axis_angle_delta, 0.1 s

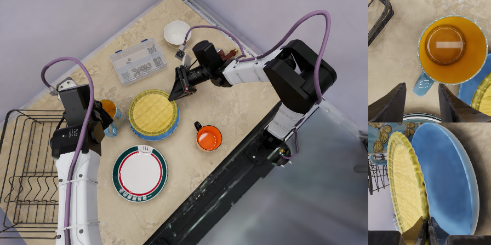R 366 -148 79, 46 78 -42, -9 -42 -90, 5. L 443 94 159, 62 2 -79, -2 -100 -5, 35. Camera 139 -1 767, 18 -16 -97, -69 -72 -1

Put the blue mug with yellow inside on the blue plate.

right position: 0.0 0.0 0.0; rotation: 0.79 0.57 0.24 0.1; gripper: 0.0
left position: 0.2 0.3 0.0; rotation: 0.20 -0.30 0.93 0.5; gripper: 3.6
